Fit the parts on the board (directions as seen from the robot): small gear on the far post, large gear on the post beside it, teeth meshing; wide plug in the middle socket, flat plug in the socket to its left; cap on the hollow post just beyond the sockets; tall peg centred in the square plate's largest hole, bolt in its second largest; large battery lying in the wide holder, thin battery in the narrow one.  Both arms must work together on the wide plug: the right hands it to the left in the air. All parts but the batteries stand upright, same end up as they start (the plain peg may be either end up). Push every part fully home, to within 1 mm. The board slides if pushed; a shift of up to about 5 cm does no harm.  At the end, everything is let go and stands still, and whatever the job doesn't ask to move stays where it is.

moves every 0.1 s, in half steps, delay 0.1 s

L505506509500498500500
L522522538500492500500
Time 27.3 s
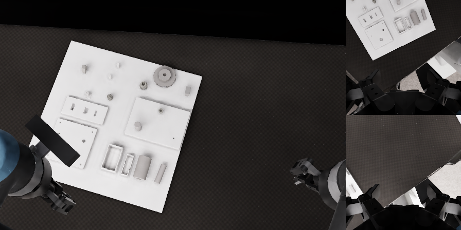C574 R565702269501600499575499433085 L441700275501600501574500433085

L547550579500484500500
L576586622498474500500
L605628657498466500500
L624670681498458500500
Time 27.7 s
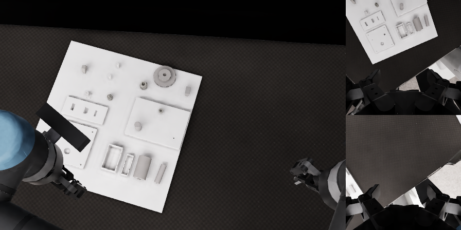C574 R565702269501600499575499433085 L449709288501600501580500440085

L601644643498466500500
L607670643498462500500
L608692635498460500500
L584658603498468500500
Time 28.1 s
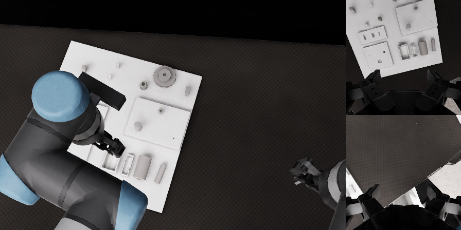C574 R565702269501600499575499433085 L461725304501600501588500452085

L586676597498466500500
L580680583498468502500
L573676572498470502500
L559648554500476502500
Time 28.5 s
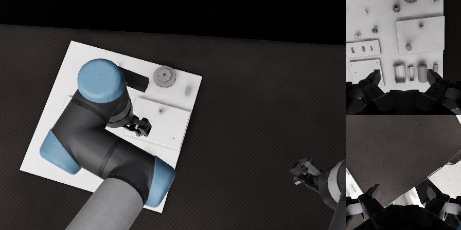C574 R565702269501600499575499433085 L471746316500600500594500465085

L540604534500482500500
L524564517500490500500
L513536509
L506520501
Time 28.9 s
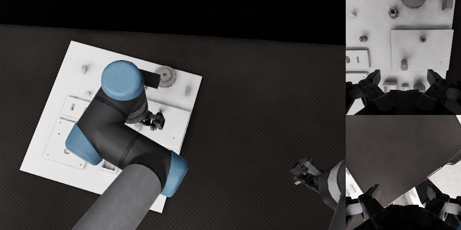C574 R565702269501600499575499433085 L475758321500600501596500472085

L502512500
L502508498
L500506498
L500504498
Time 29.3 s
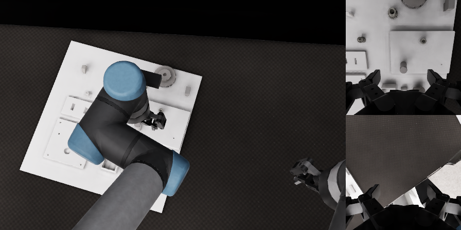C574 R565702269501600499575499433085 L476759321500600500596500472085

hold
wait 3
L498518498
L498552500
L498570500
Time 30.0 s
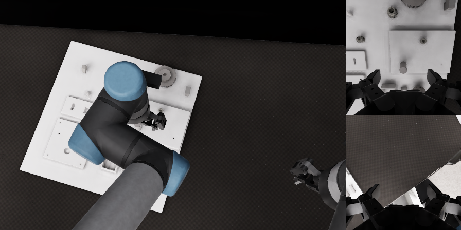C574 R565702269501600499575499433085 L476761321500600500596500472085

L498562500
L498544500
L498526500
L498512500
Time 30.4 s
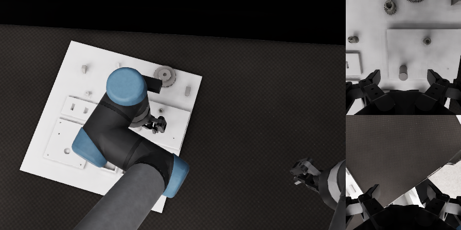C574 R565702269501600499575499433085 L476768321500600500596500472085

L498506500
hold
hold
hold
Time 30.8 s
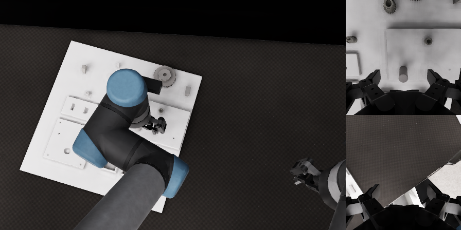C574 R565702269501600499575499433085 L476768321500600500596500472085

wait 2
L500498500500500500460
L500498500500500500460
L500498500500500500460
hold
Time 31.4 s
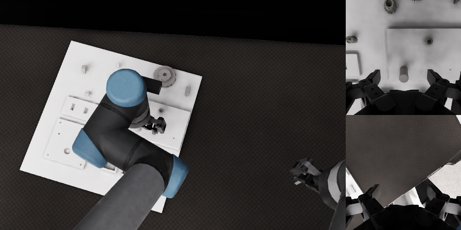C574 R565702269501600499575499433085 L475768321500600500596500472072

L500498500500500500460
L500498500500500500460
L500498500500500500460
L500498500500500500460
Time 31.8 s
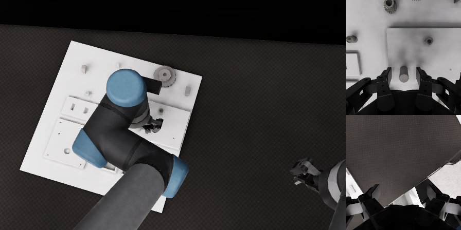C574 R565702269501600499575499433085 L475768320500600500596500472034

L500498502500500500466
L500498502500500500480
L500498502500500500485
L500498502500500500485
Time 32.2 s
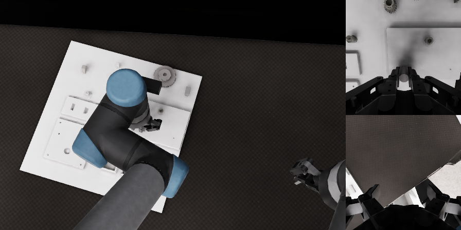C574 R565702269501600499575499433085 L475768321500600500596500472015

L500500502502500500485
hold
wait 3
L500498500
hold
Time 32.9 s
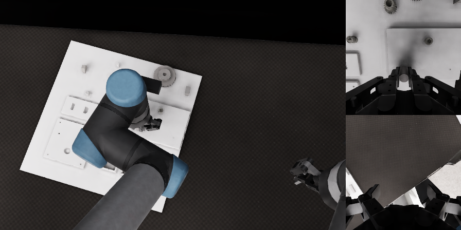C574 R565702269501600499575499433085 L475768321500600500596500472015

L502496500
L502494500
L502492500
L502490500
L502488500
L502486502
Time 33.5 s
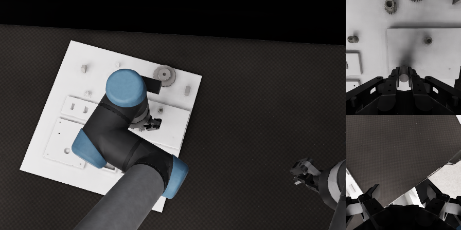C574 R565702269501600499575499433085 L475767321500600501596500472015

L502484502
L502482502
L502476502
L502468500
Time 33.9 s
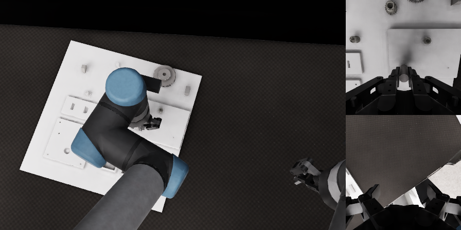C574 R565702269501600499575499433085 L475765321500600501596500472015

L502472500
L502478500
L502486500
L502492502
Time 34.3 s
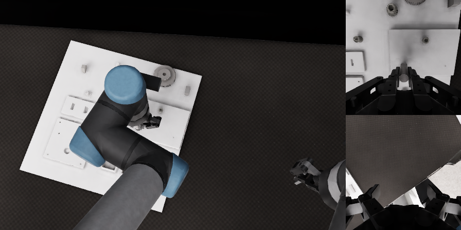C574 R565702269501600499575499433085 L475763321500600501596500472015

L502496502
hold
hold
hold
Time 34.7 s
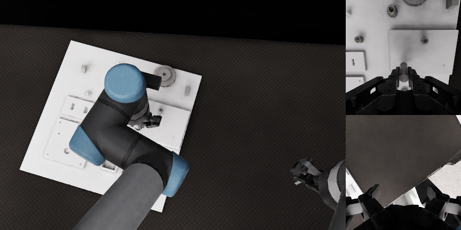C574 R565702269501600499575499433085 L476762321500600501596500472015

hold
L500504498
L500504500
L500504498
L500504498
hold
L469504493496500502490
L395508482491500505490
L306512458483500508490
L232514426477500509490
L271510432481500506490
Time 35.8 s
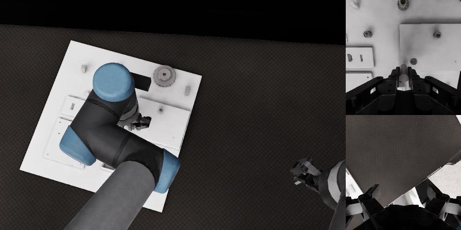C574 R565702269501600499575499433085 L457763317497600495596501472015

L269510414480500504490
L316506421484500502490
L368504439488500501490
L415500457492500501490
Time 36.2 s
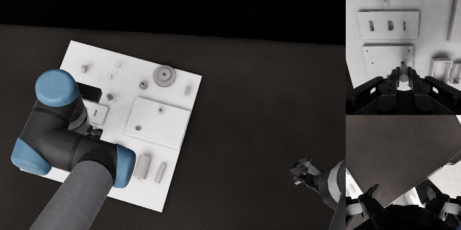C574 R565702269501600499575499433085 L434765309496599488596500472015

L453498475
L476496487
L487496493
L494496497
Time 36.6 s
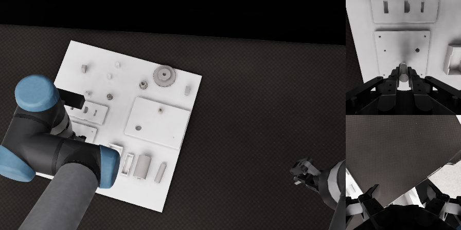C574 R565702269501600499575499433085 L430765306496599486596500472015

L496496498
hold
hold
hold
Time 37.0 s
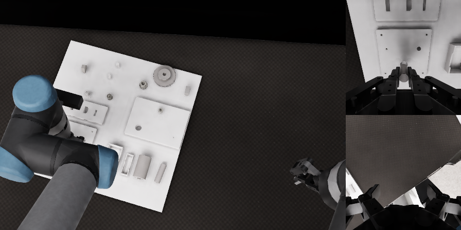C574 R565702269501600499575499433085 L429764306496599486596500472015

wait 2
L502504500
L502506500
L502508500
L502510500
L502512500
L502512500
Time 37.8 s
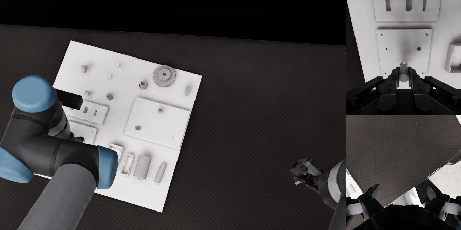C574 R565702269501600499575499433085 L429765306496599487596500472015

L502512500
L502512500
L502510500
L502510500
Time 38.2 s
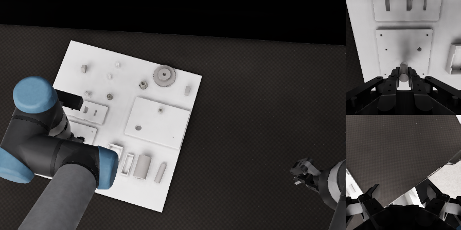C574 R565702269501600499575499433085 L429766306496599487596500472015

L502510502
L502508502
L502508502
L502508502502500500490
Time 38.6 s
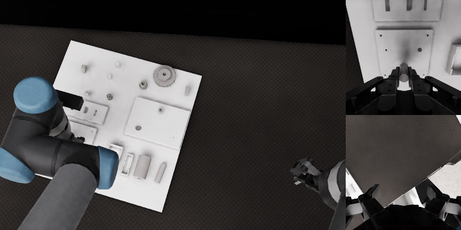C574 R565702269501600499575499433085 L429766306496599487596500472015

L502508504
L502508502506500497490
L502508500508500497490
L500500500500500500490
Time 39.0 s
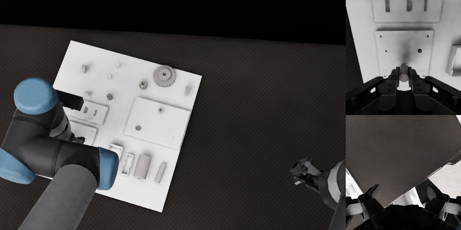C574 R565702269501600499575499433085 L429767307496599488596500472015

hold
L501492506
L504486514
L504486514
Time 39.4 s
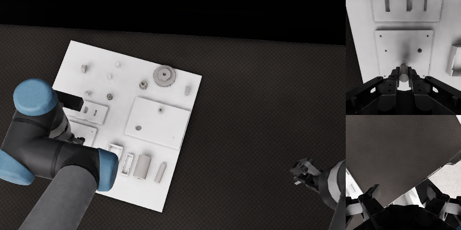C574 R565702269501600499575499433085 L429766307496599488596500472015

L503488512
L503492508
L501496506
L501498506
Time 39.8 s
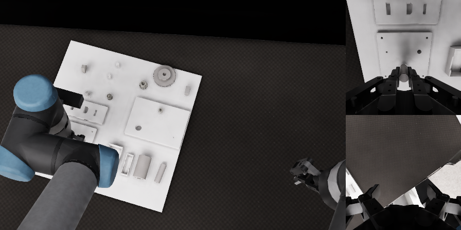C574 R565702269501600499575499433085 L430765308496599487596500472015

L500498504
hold
hold
hold
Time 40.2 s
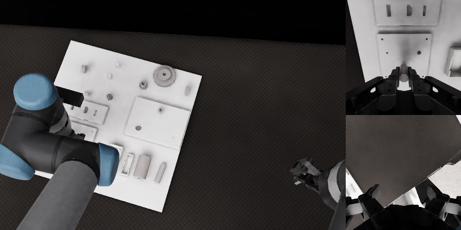C574 R565702269501600499575499433085 L430765308496599487596500472015

hold
L500500496
L499498488
L498498484498500500490
L498498484
L499498488
L499498492
L499498494
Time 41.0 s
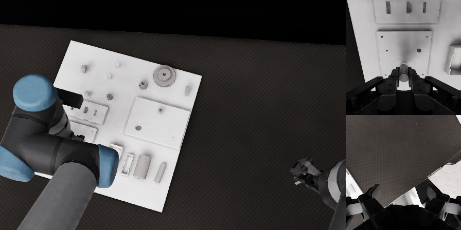C574 R565702269501600499575499433085 L429765307496599487596500472015

L500498496
L500498496
L502498496
hold
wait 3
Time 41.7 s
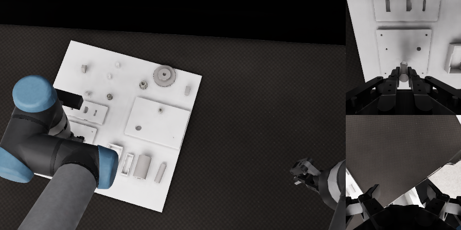C574 R565702269501600499575499433085 L430764306496599487596500472015

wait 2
L500504500
L500506500
L498508500
L498508500
L498510500
L498510500
L500510500
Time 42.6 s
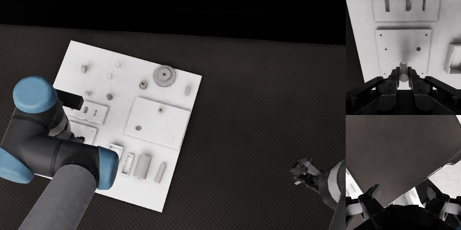C574 R565702269501600499575499433085 L430765306496599487596500472015

L500512500
L498512498
L498510500
L498510500
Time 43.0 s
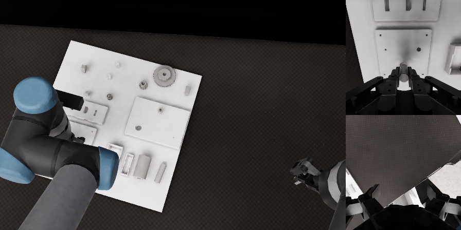C574 R565702269501600499575499433085 L430766306496599487596500472015

L500508502
L500508502
L500508502
L500508502502500500490
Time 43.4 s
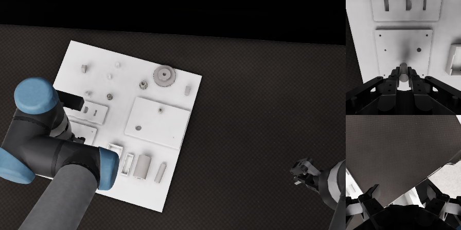C574 R565702269501600499575499433085 L430766306496599487596500472015

L500508504504500498490
L500508502506500497490
L498508500510500497490
L498506500508500497490
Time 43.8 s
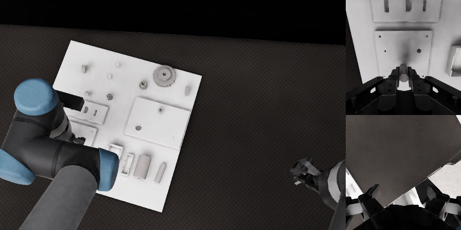C574 R565702269501600499575499433085 L430767306497599488596500472015

L498504500506500497490
hold
hold
hold
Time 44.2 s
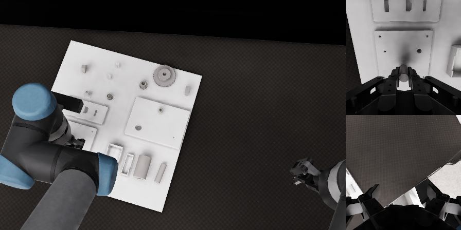C574 R565702269501600499575499433085 L430768306498600491596500472015

hold
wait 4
L500500500506500499490
L500502498512500499490
L500502498516500496490
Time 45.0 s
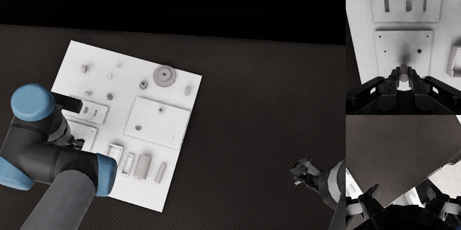C574 R565702269501600499575499433085 L430768306498600492596499472015

L500504496520500496490
L500504496516500496490
L500502498512500497490
L500500498506500497515
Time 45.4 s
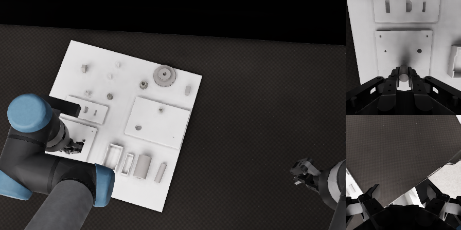C574 R565702269501600499575499433085 L429768306500600499596500472015

L500500498502500500515
L500498500502500500515
L500496500500500500515
L500488500500500500511
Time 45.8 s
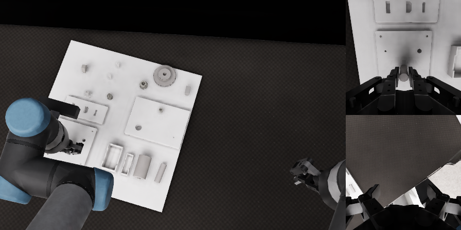C574 R565702269501600499575499433085 L429768306500600501596500472030

L500480498
L500472498
L500466500
L500462500500500500516
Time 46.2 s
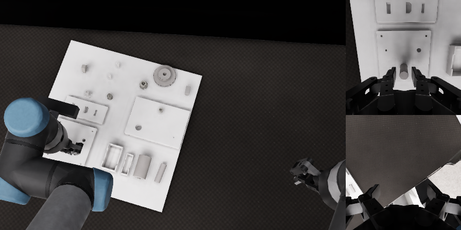C574 R565702269501600499575499433085 L429766306500600501596500472030

L500460500500500500516
L500460502500500500516
L500460502500500500516
L500468502
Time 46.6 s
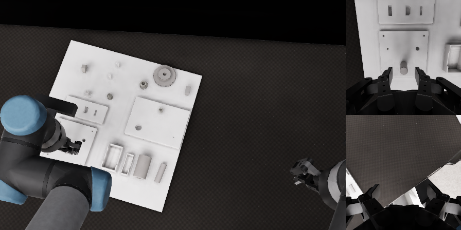C574 R565702269501600499575499433085 L429761306500600501596500472046

L500478502
L500486502
L500492502
L500496502
